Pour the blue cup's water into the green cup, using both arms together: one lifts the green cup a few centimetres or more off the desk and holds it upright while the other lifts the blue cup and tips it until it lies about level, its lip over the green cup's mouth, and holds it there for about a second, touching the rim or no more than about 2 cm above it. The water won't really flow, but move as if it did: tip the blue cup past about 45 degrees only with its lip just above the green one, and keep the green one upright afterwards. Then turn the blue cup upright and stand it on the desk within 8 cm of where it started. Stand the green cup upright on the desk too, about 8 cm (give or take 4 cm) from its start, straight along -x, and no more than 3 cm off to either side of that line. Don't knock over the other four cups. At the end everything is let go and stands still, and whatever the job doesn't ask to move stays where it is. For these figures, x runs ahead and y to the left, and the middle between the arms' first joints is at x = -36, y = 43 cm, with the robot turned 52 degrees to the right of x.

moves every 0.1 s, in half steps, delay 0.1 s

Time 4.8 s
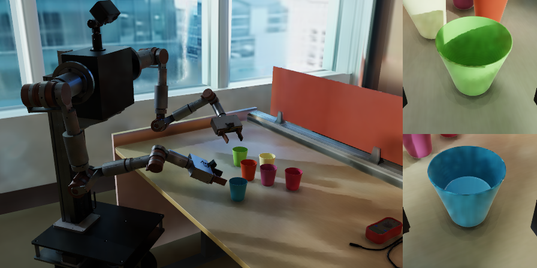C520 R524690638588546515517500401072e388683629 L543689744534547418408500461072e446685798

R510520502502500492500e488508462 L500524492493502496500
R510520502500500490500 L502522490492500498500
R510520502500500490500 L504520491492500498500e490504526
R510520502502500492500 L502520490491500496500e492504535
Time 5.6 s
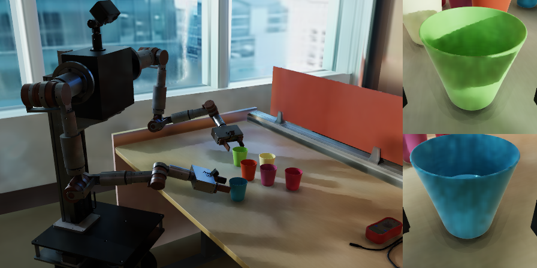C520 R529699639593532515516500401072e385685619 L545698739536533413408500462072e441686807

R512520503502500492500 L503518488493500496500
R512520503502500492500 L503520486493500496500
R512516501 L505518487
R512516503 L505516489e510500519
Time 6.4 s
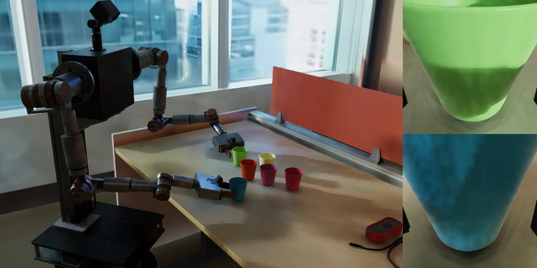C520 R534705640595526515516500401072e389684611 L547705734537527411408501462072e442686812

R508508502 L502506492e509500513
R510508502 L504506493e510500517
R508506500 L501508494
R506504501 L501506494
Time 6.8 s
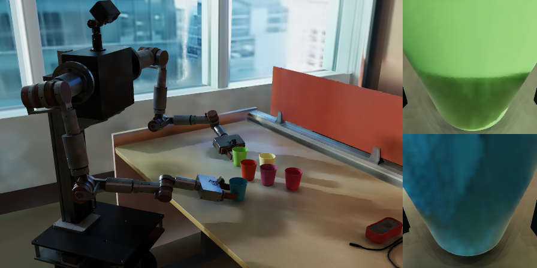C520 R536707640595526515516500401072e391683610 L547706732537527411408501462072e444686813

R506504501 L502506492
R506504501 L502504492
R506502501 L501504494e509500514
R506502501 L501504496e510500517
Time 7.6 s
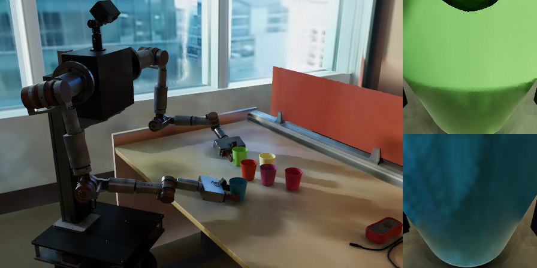C520 R538708641595526515516500401072e394682609 L548708731537527411408501462072e445686815

R504502499 L501502496
R504502501 L501502496
R504502501 L503502497e509500513
R504502501 L503502497e509500513
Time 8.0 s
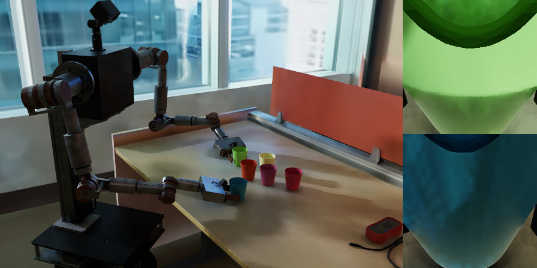C520 R539709641595526515516500401072e395682609 L548709730537527411408500462072e445686815

R504502501 L501502496
R504502501 L501502496
R504502501 L501502496
L501502496
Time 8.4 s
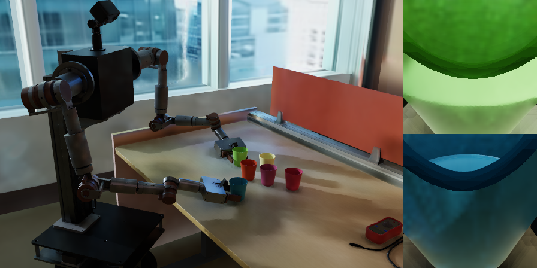C520 R540710641595526515516500401072e396681609 L549709729537527411408501462072e447686816

hold
hold
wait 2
R500500500500500500495 L500500500500500500495
R502500500500500500495 L500500500500500500495
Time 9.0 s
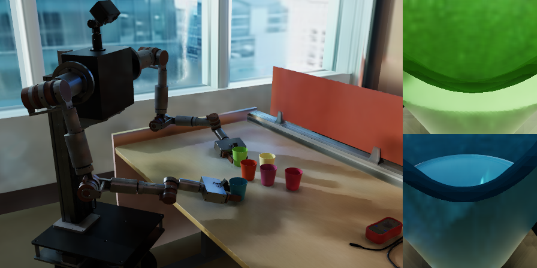C520 R540710641595526515516500401072e396681608 L549709729537527411408501462072e447686816

R502500500500500500493 L500500500500500500493
R500500500500500500493 L500500500500500500493
R500500500500500500493 L500500500500500500493
R500500500500500500495 L500500500500502500495
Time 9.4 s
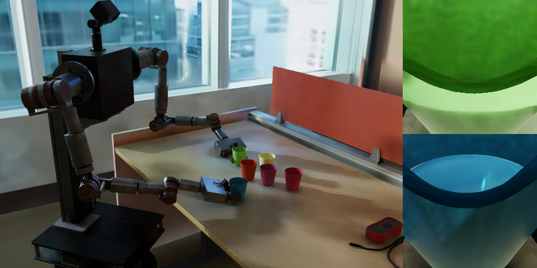C520 R540710641595526515516500401066e396681608 L549709729537527411408501462066e447686816

R500500500500500500495 L500500500500500500495
R500490502500500500507 L499490498500500500507
R499478506 L496480493
R498478510 L493482488
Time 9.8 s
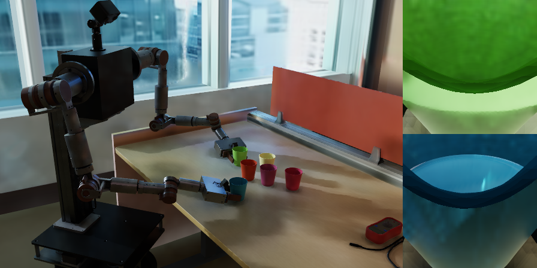C520 R540709641595526515516500401066e396681609 L549708728537527411408500462066e447686815

R499480512 L488484483
R498482516 L486488480
R498482518500498500500 L486490480500502500500e499500504
R498482518 L486492480e502500509
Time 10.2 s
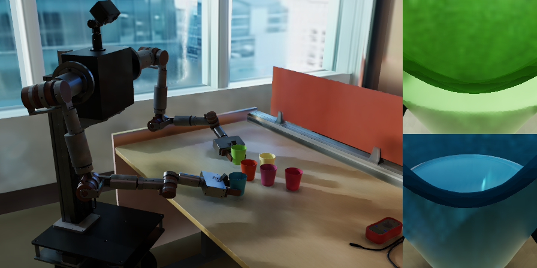C520 R539704644595526516516500401066e394682615 L546705724536527411407500462066e445686813

R498484518 L486494480500504500500
R497484520500498500500 L486496480
R497484520e499500512 L487496478
R497486520 L485496478
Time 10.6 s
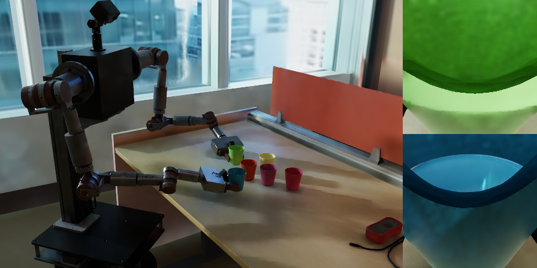C520 R539701649595527517518500402066e394682619 L543704720535527410407500464066e445687814

R497486522500498500500 L487496478500504500500e503500505
R497486522 L487498476e508500510
R499486520500498498500 L485500478
R499488522 L485498478
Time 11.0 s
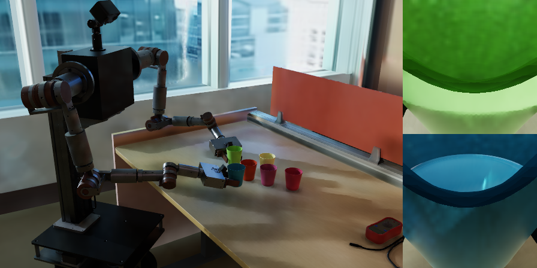C520 R538698653595526518519500402066e394682623 L540703715533527410406501466066e444687813

R497488522498498500500 L487498478500502502500
R497488522496496499500 L487498478e509500506
R499488522494496499500 L489498479500504500500e510500511
R499486522488496497500 L487498476
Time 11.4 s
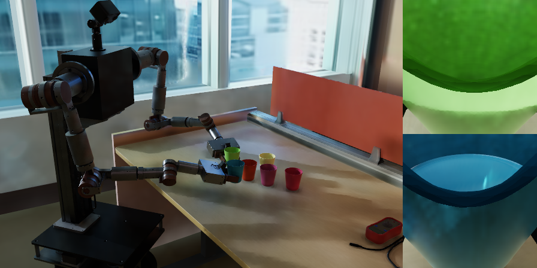C520 R538696658594526520521498402066e393681626 L537703710532527409406500467066e444687811

R499486522484494496500 L489498477
R499488522481492495500 L487496476
R499486520477492494500 L487496478500502500500e510500511
R499490512486496497500 L493496488e517500523
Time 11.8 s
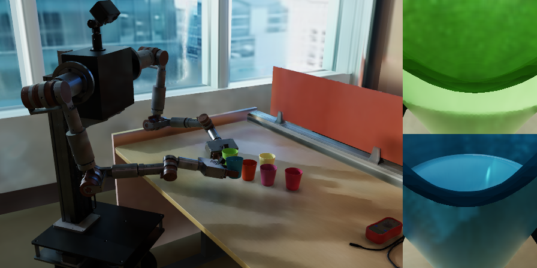C520 R538693662594526521526485405066e394681628 L535702705531527409405500468066e443687809

R499492512486496497500 L492498490
R499490514481494495500 L493496486500502500500
R499490512482494496500e507500487 L493496486
R499492512484494496500e508500485 L493496488
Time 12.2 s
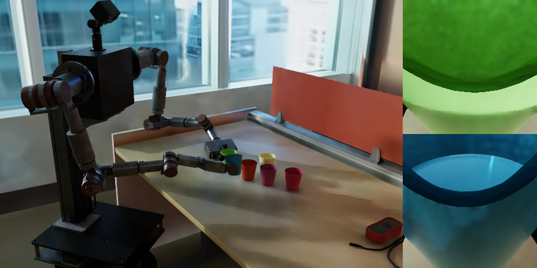C520 R537692665594526522528474408066e395681628 L533702703530527409405500469066e445687811

R500490510485496494500 L493494488e512500511
R500490510487496495500 L495494488500502500500e517500516
R500492510488496497500 L494496490
R499488512482496496500 L493492488
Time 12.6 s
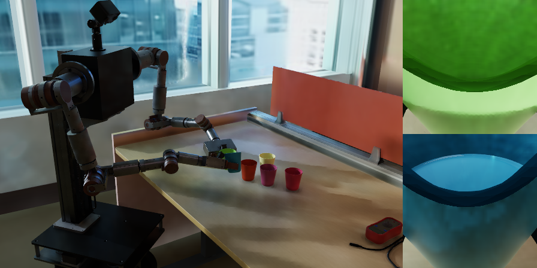C520 R537690668594526522531462413066e396680627 L532701701529527408405500470066e446687812

R498484516479494495500 L492486484500502500500
R500482518482494496500 L490484483e512500501
R500480518486496497500 L492482484500502500500e513500505
R500488510494498499500 L492492490
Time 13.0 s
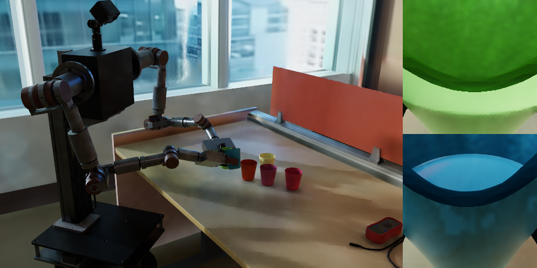C520 R537687671594526522533449421066e397680628 L530697697528527408404500471066e446687810

R500496502e504500491
Re502500490
hold
hold
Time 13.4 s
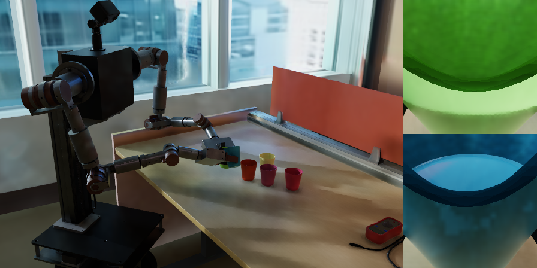C520 R537686672594526523534448422066e397679628 L530697696528527408404500471066e447687810

hold
R503494503489498495500
R504486507477496492500
R504482507471494493500
R504480507467492492500
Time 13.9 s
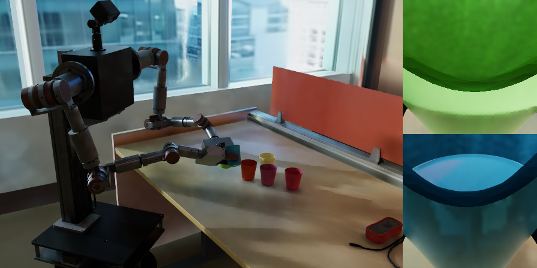C520 R538684673594526522533438429066e399679627 L530697696528527408404500471066e447687810

R504480507465490492500
R505478505465490492500e527492463
R505476505465490490500e527490465
R504476507465490490500
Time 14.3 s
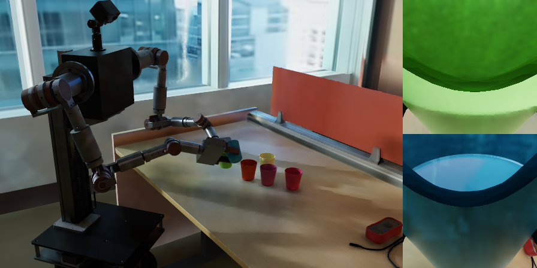C520 R538680674594526522534422448066e403678623 L530697696528527408404500471066e447687810

R502480509465490492500
R502478511465490492500
R501478513465490492500
R501478515465490492500
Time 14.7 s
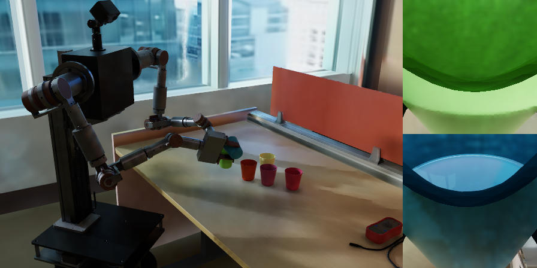C520 R539675676594526523531408477066e408675618 L530697696528527408404500471066e447687810

R501478515467492490500
R499478514467492490500
R499482512473492494500
R500484510479494495500
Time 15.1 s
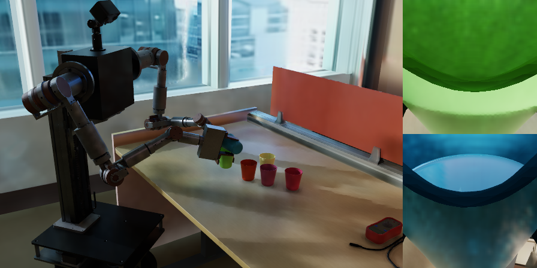C520 R539671679594526522526403504066e413673615 L530697696528527408404500471066e447687810

R501492504488498497500
hold
hold
hold
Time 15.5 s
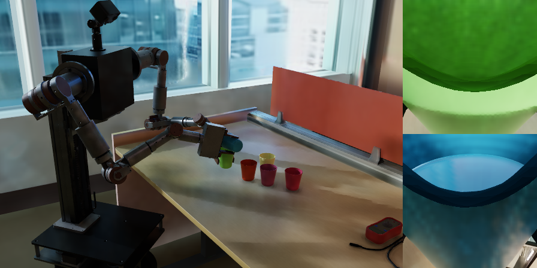C520 R539670680594526522524404512066e415671614 L530697696528527408404500471066e447687810

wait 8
R501504496510500502500
R500510490521502505500
R501516486527506508500
R499520485531510509500 Le513500515
R500522484533510508500 Le514498518
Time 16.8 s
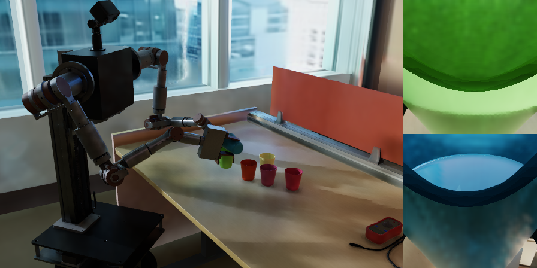C520 R539672678594526523528404495066e413673614 L530697696528527408404500471066e447687811

R499524487535510508500
R499524487535510510500
R498524489535508510500
R498524489535510508500
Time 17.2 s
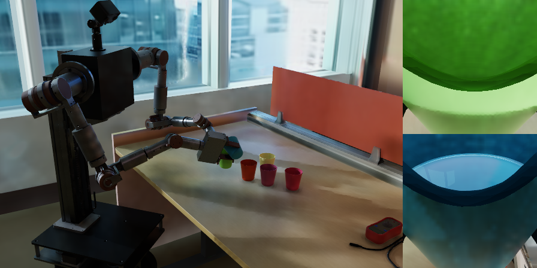C520 R539676675594526523533411467066e407676618 L530697696528527408404500471066e448687812

R496524491535510508500
R496524493535510510500
R496522493535510510500 Le510498511
R496520493533510508500 Le510498511
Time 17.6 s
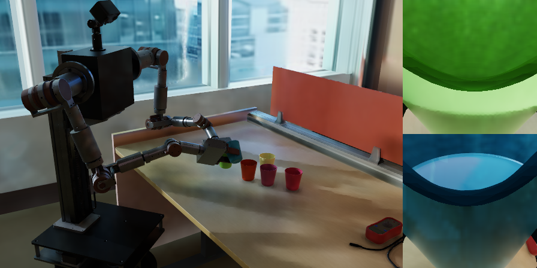C520 R539681673594526523534426442066e402678622 L530697696528527408404500471066e449687813

R497520493533508508500
R497516495529508509500e491504504
R497512493525508508500
R499512487527508506500 L501504506
